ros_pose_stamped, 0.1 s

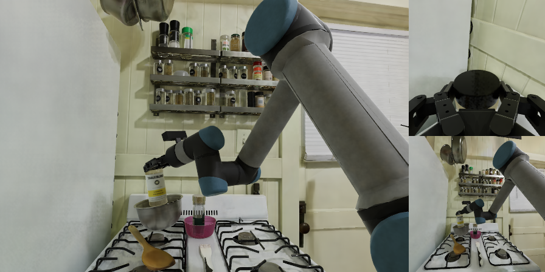R 640 356 237, 83 44 -35, 50 -86 10, 61. Camera -163 500 294, 92 -39 8, -39 -92 2
pose: {position: {x: 0.6404, y: 0.3556, z: 0.2375}, orientation: {x: -0.786, y: -0.242, z: -0.559, w: 0.107}}
gripper: {position: 0.0611}

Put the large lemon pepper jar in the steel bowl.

pose: {position: {x: 0.6398, y: 0.3523, z: 0.2236}, orientation: {x: -0.786, y: -0.242, z: -0.560, w: 0.107}}
gripper: {position: 0.0210}
